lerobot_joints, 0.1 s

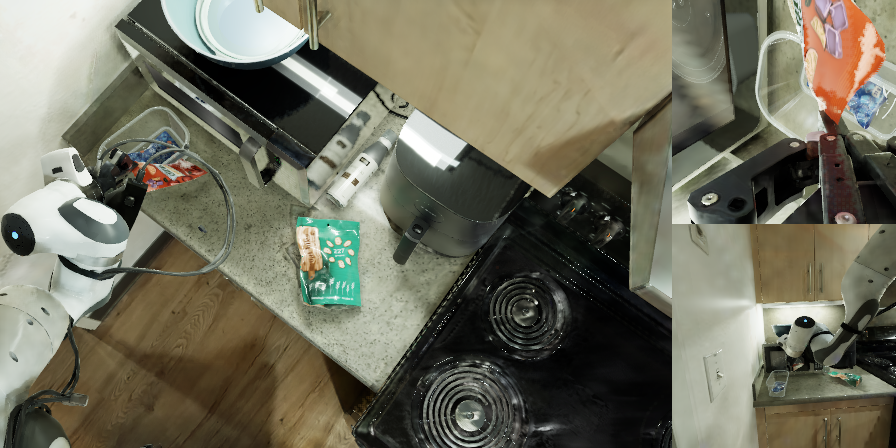R joints 13 28 -10 -111 -63 171 4, 733 68 176, 61 -18 -77, -67 40 -63, 1. Camera 336 -369 1373, 25 1 -97, 7 -100 0
{"j1.pos": 12.7, "j2.pos": 27.7, "j3.pos": -10.5, "j4.pos": -110.7, "j5.pos": -63.4, "j6.pos": 170.9, "j7.pos": 4.2, "grip.pos": 1}

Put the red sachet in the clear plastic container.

{"j1.pos": 7.8, "j2.pos": 31.8, "j3.pos": -3.7, "j4.pos": -104.9, "j5.pos": -56.8, "j6.pos": 172.8, "j7.pos": -6.7, "grip.pos": 0}
